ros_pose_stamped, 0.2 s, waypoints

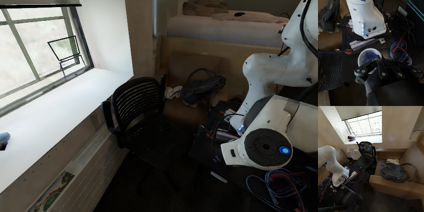R -30 245 149, -15 -62 -77, -98 22 2, 9. Camera 117 689 620, 43 -63 -64, -82 -58 2
pose: {position: {x: -0.0301, y: 0.2449, z: 0.1486}, orientation: {x: 0.591, y: -0.730, z: 0.207, w: 0.273}}
gripper: {position: 0.0093}

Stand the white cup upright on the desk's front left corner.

pose: {position: {x: 0.0163, y: 0.2439, z: 0.1289}, orientation: {x: 0.508, y: -0.779, z: 0.263, w: 0.256}}
gripper: {position: 0.0004}
